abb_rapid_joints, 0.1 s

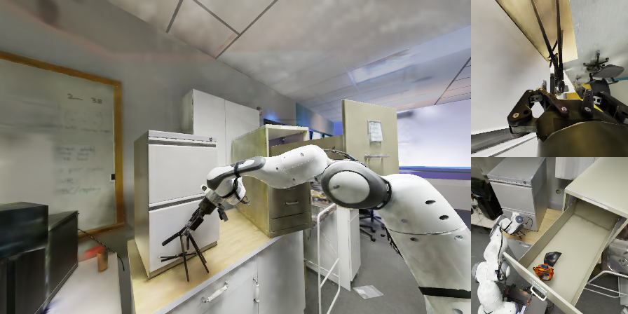R joints 17 23 0 -91 46 135 -76, 715 333 219, 28 64 -71, -92 39 -1, 69. Camera 49 521 540, 81 -59 2, -59 -81 -3
MoveAbsJ [17.4,22.6,0.3,-90.7,45.8,135.0,-76.1], vmax, fine, tool0;
g_MoveTo 69.2;

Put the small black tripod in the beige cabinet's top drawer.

MoveAbsJ [17.2,22.1,0.4,-91.2,45.8,134.8,-75.9], vmax, fine, tool0;
g_MoveTo 69.0;
